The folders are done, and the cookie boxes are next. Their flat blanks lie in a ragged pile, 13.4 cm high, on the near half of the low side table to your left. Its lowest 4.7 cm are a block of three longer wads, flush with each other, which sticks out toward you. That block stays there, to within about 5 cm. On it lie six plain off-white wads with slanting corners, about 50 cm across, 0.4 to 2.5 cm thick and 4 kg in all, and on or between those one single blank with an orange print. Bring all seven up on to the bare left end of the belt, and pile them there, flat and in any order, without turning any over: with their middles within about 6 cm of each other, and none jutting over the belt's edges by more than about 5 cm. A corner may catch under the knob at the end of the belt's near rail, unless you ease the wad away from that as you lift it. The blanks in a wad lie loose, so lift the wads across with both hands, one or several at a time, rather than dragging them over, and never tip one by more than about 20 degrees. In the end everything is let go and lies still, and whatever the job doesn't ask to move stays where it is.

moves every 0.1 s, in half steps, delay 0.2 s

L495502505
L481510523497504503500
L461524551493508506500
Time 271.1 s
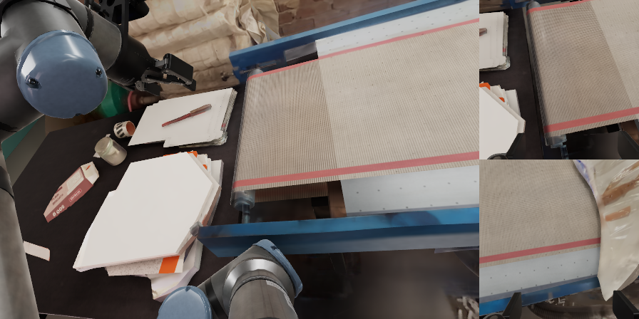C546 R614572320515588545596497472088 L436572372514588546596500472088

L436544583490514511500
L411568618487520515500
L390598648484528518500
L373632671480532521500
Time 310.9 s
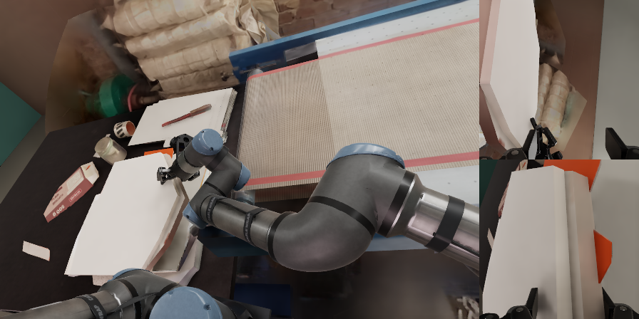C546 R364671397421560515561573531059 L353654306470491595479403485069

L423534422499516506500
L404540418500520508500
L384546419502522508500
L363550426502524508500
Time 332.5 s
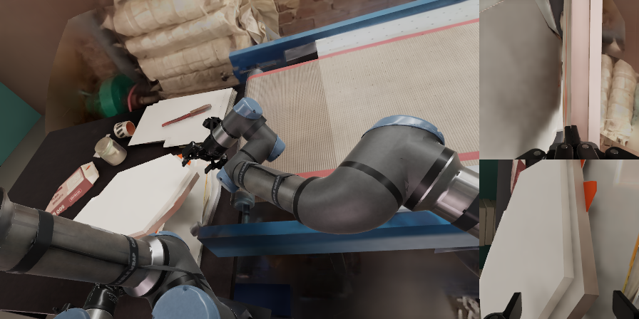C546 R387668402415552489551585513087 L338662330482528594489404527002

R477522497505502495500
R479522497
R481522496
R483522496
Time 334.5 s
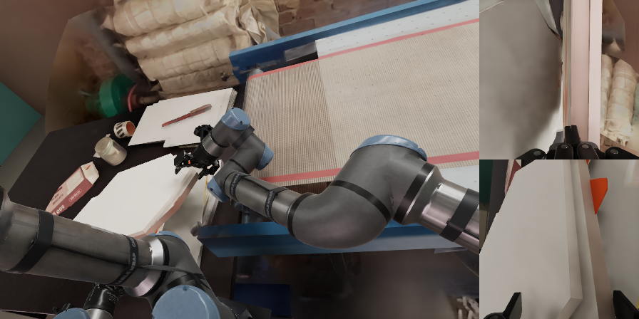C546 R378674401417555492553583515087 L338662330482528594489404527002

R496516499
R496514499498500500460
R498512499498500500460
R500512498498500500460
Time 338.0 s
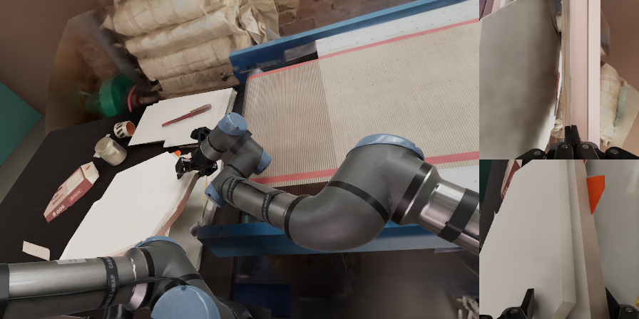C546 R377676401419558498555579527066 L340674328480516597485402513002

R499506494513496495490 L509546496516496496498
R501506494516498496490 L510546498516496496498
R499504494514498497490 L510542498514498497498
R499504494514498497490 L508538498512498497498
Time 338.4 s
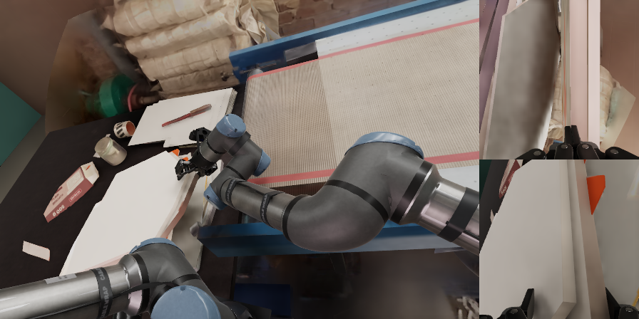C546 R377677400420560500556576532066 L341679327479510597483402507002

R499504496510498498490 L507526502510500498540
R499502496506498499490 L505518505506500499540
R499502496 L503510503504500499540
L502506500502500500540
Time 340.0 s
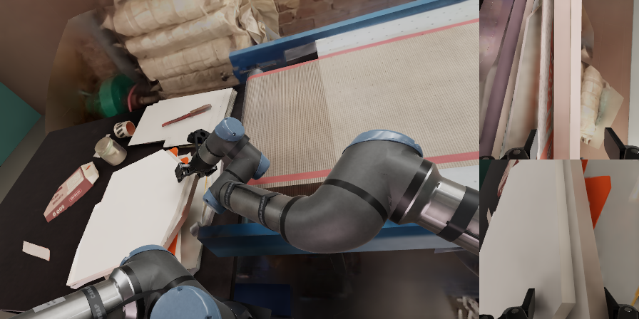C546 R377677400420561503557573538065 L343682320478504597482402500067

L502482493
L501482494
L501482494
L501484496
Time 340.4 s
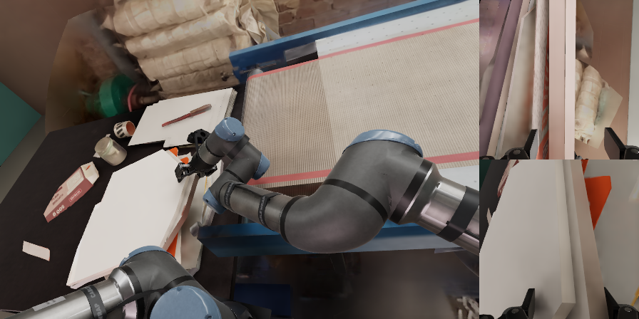C546 R377677400420561503557573538065 L344680319478504597481402500067

L501486496
L501488496
L501488496
L501490498
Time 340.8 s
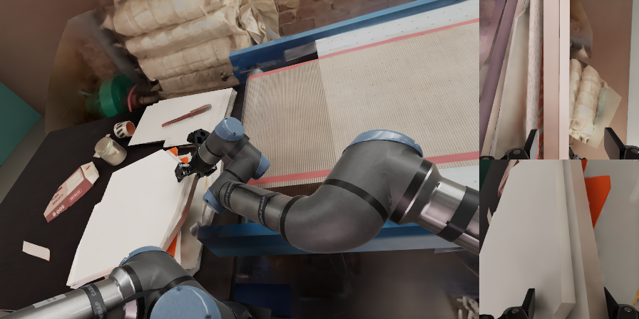C546 R376677400420560503557573538065 L344678318478504597481402500067

L501490498
L501492498
L501492498
L501492498
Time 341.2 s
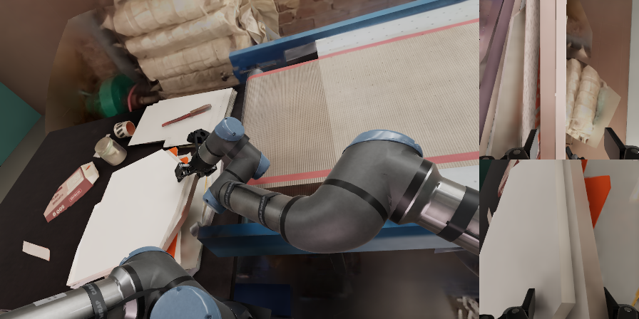C546 R376677400420560503557573538064 L344677318478504597481402500067

L501492498
L501492498
L501492498
L501492498
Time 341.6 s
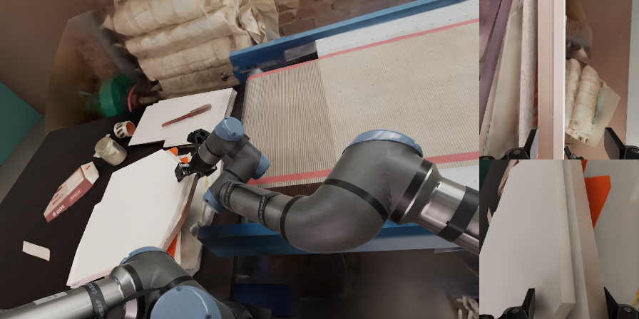C546 R376677400420560503557573538064 L344676317478504597481402500067

L501492498
L501492498
L500494498
hold
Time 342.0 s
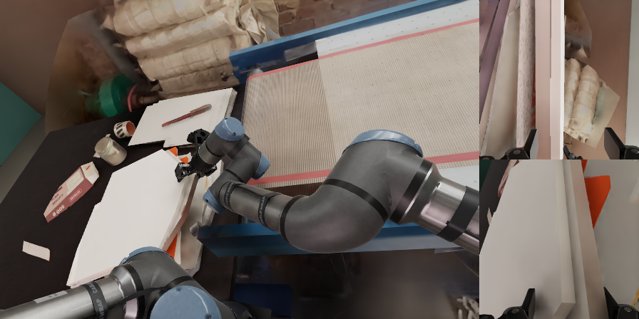C546 R376677400420560503557573538064 L344675317478504597481402500067

hold
hold
hold
hold
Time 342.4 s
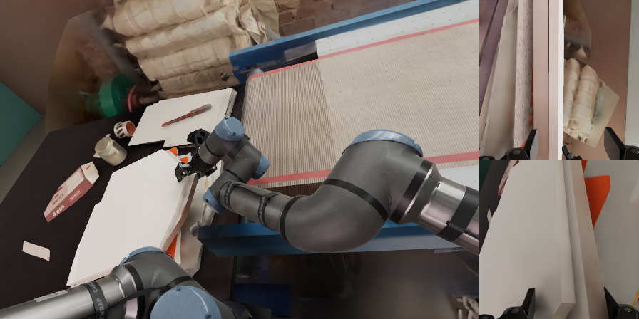C546 R376677400420560503557573538064 L344674317478504597482402500067

L499502496
L491506490499502502500
L481514480499504502500
L465522467500506502500
L450530454500510502500
L434538442500512502500
L418544433500516502500
L402550427501518504500
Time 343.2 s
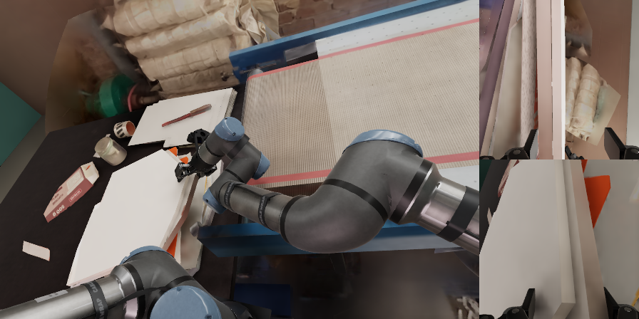C546 R376677400420560503557573538064 L340677313480504598483402501067

L385554425501520504500
L371554424501522504500
L357554430501524504500
L347552436501526506500
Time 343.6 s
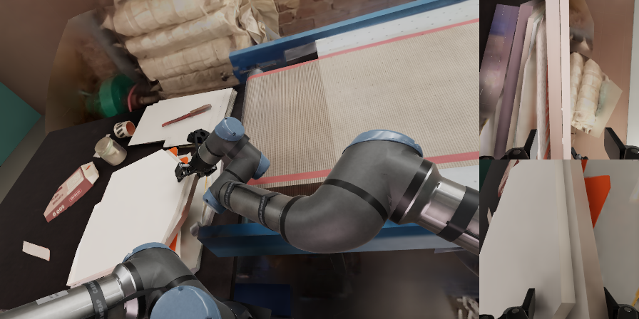C546 R376677400420560503557573538064 L329682305487504599484401502067

L339550446501528506500
L333546458501528506500
L330540471501528506500
L330534486501530506500
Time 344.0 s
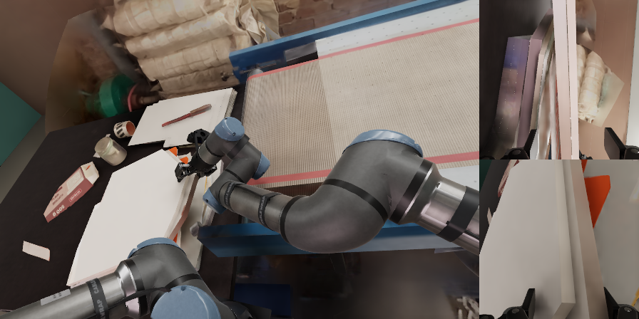C546 R376677400420560503557573538064 L311688296497503600487401503067

L332528502503530505500
L338520519503530505500
L346514535503530505500
L357508549503528503500
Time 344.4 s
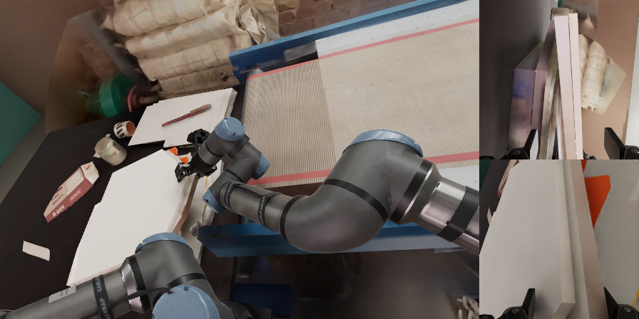C546 R376677400420560503557573538064 L290693293509503600490401504067

L370504560503528503500
L385500569503526503500
L401496575503524503500
L416492578503522503500
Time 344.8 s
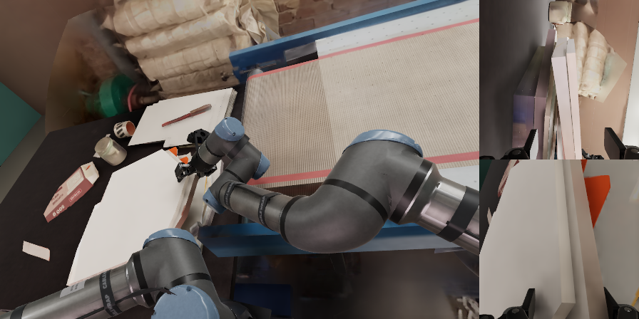C546 R376677400420560503557573538064 L272694298521502598492400504067

L430490579503522503500
L444490575503520503500
L457490570503518503500
L468490561500514502500
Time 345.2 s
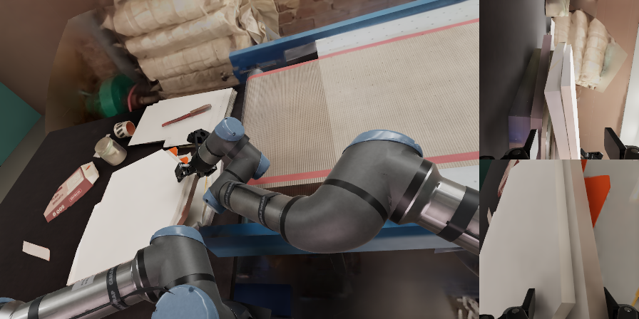C546 R376677400420560503557573538064 L261692307531501595494400503067

L477492551500512502500
L487496538500508500500
L492500525
L497502515
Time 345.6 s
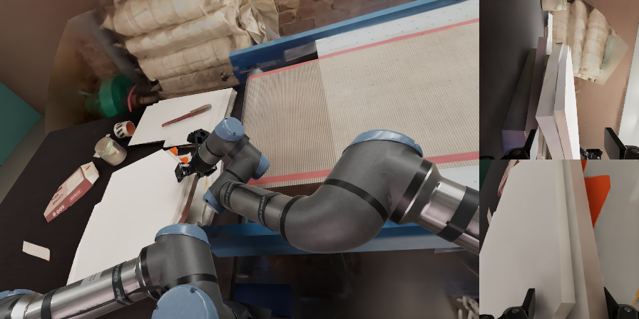C546 R376677400420560503557573538064 L257691315537501593496400503067

L500504508
L501504504
L500504502
hold
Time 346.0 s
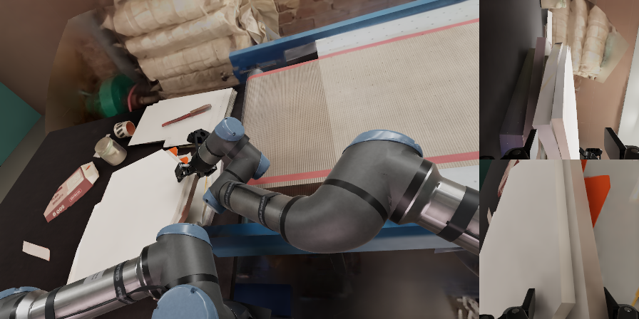C546 R376677400420560503557573538064 L256690317538501592496400503067

hold
hold
hold
hold
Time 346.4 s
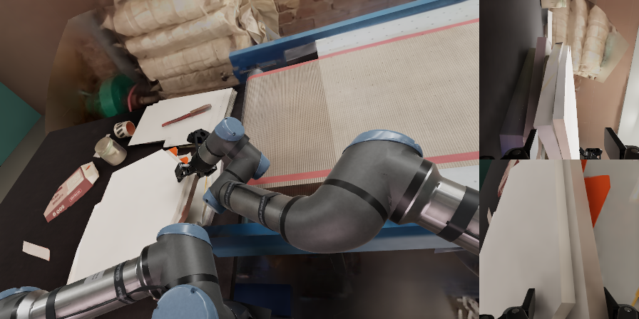C546 R376677400420560503557573538064 L256691317538501592495400503067

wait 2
L500506508502504501500
L500514518507506502500
L499516523507508502500
L503518530507510502500
L507518535507510502500
L507518539507510502500
L508514533507508502500
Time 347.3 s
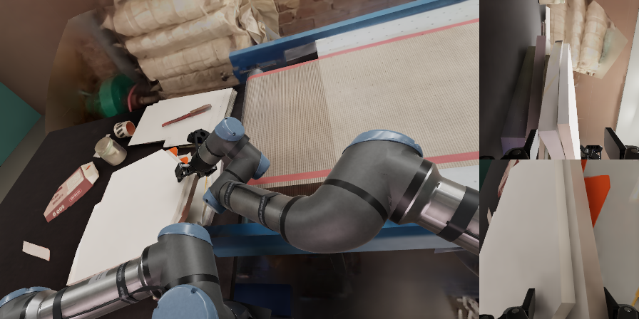C546 R376677400420560503557573538064 L256693319541499591496400501067

L510512535505506503500
L513508538
L516504541
L519504543
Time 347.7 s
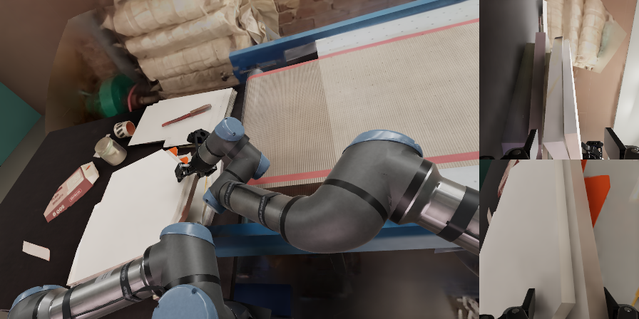C546 R376677400420560503557573538064 L257694324544497590497400498067

L515498536
L515498536
L517496535
L518496539
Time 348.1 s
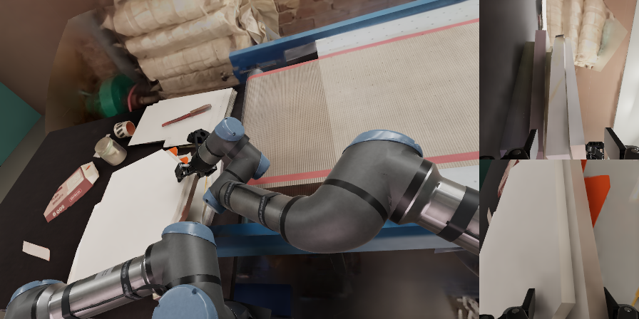C546 R376677400420560503557573538064 L259695328545497589497400498067

L521494542
L518494539
L517496535
L516496533
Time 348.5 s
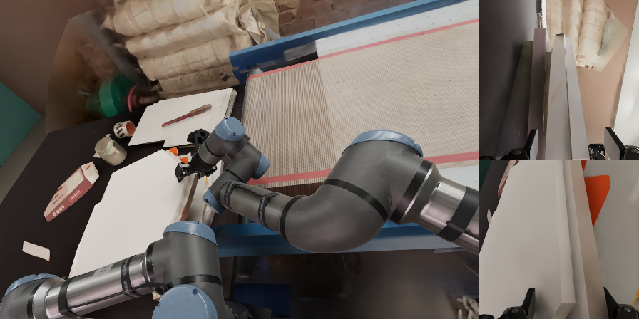C546 R376677400420560503557573538064 L261695333545497589497400498067

R500500500498500499490 L510490522500500498493
R500498500 L503482514499500494493
R500496500493502498490 L497480505497502488486
R500494502491502498490 L492480502494502483486
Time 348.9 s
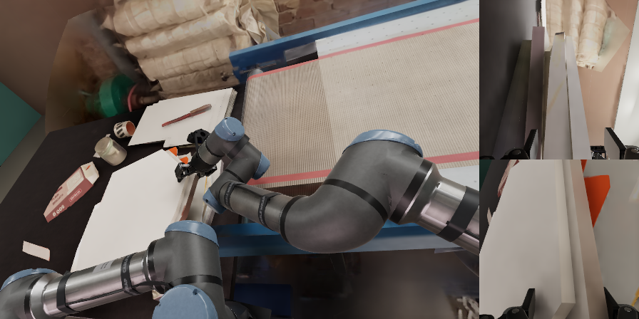C546 R377677400421561503557573538064 L263695337545497589497400498067

R500492502489502498490 L491484498493502479485
R500492502489502498490 L491492498492502477485
R498492500491500498490 L493496498493502479486
R498492500493500498490 L495498497493500481487
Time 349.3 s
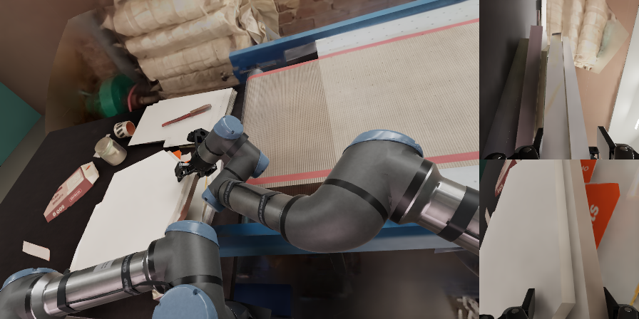C546 R377677400421562501558574535065 L262693337545496589491400500053

R498494500 L495498497495500487460
R498496500 L498498499498500492460
L498498499499500496460
L498498499500500498460
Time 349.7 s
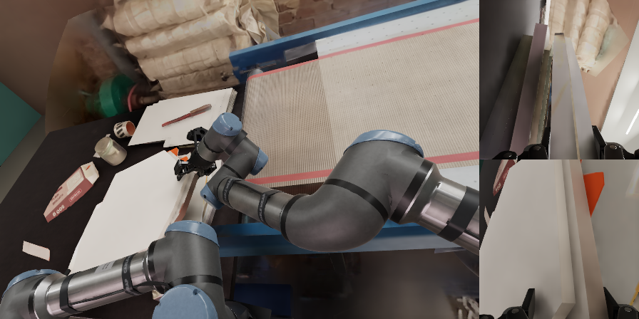C546 R377676400422563499559574532065 L262693337545495589483401503041

L500498498500500498460
hold
hold
hold
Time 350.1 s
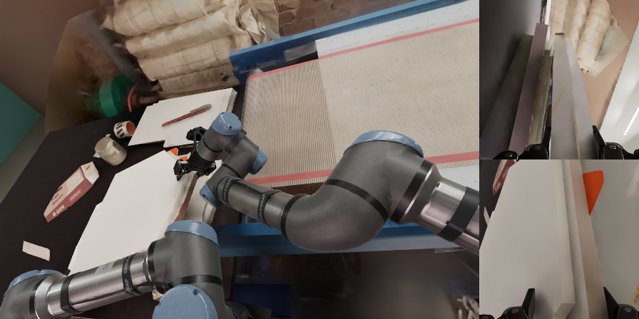C546 R376676400422563499559574532065 L262693337545494589482402503040

hold
R500498500 L500498500
hold
L498494500
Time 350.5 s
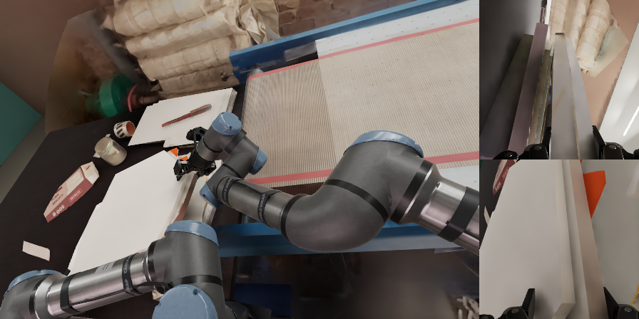C546 R376676400422563499559574532065 L262693336545494589481402503040

R500496500500500502490 L498490500
R500492500 L498482500501500504490
R500488500499500504490 L498472500
R500482500499500506490 L498464500501500506490
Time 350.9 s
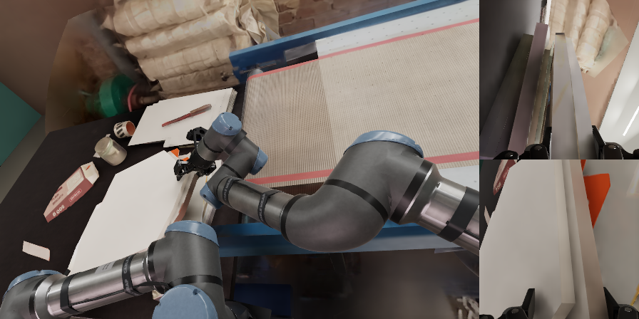C546 R376676400422563499559574532065 L262692336545494589481402503039

R500478500500500508490 L496458501502500508490
R500478500502500508490 L496462501502500508490
R500476498502500508490 L496460501500500508490
R500474500502500508490 L496456501500500508490
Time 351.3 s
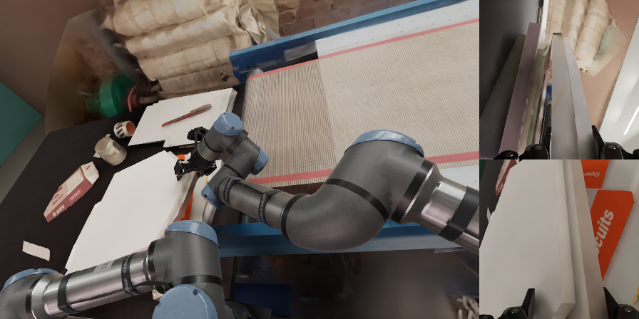C546 R377676400421561499558575532065 L261689336545494589483401503039

R500472500502500508490 L496454501500500508490
R498470500502500508490 L496452501502500510490
R498470500502500508490 L498450500502500510490
R498470500502500510490 L498450500502500510490
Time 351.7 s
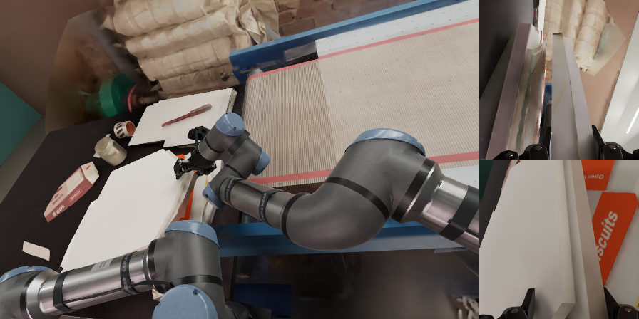C546 R377674400419559499556577532065 L261684336546496589486401502039

R499474502502500508490 L499456502502500508490
R500474502502500508490 L499456502502500508490
R500474502500500508490 L499456502500500508490
R500472500500500508490 L499454502500500508490
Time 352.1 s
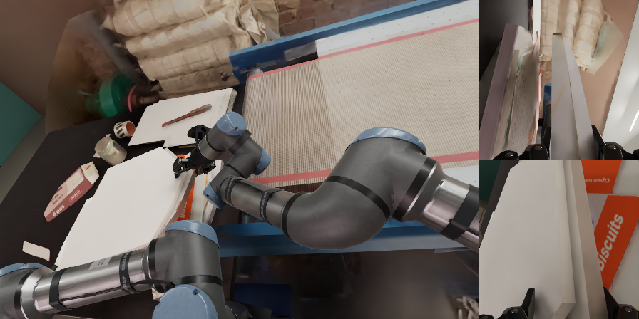C546 R377671400417556500553578533065 L261678336546496589489401501039

R500474500500500508490 L500458502499500506490
R500474500502500508490 L500460500501500506490
R499474502502500508490 L500462500501500506490
R499476502501500506490 L500464500501500506490
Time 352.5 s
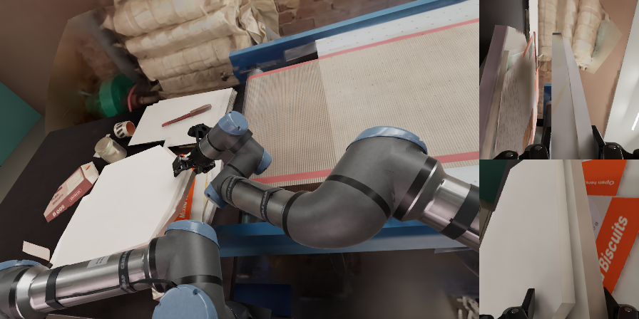C546 R377670400416554500551580533065 L261673336546498589492400501039

R499476502501500506490 L500466500501498506490
R498478500 L500470500
R498478500 L500472502
R498480500501500504490 L499474502501500506490
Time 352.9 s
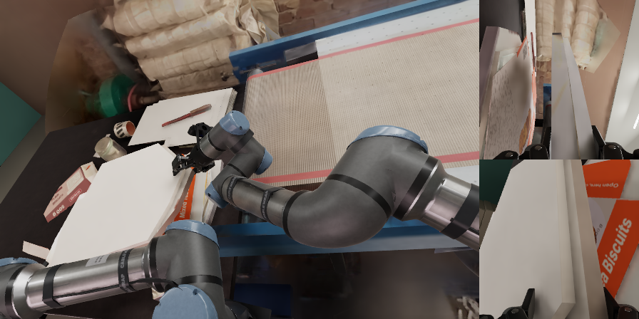C546 R377668400415552500549580533065 L261669336546498589494400501039

R500482500 L499476502
R500484500501500506490 L499478502
R500484500 L500480502
R500484500 L500480502
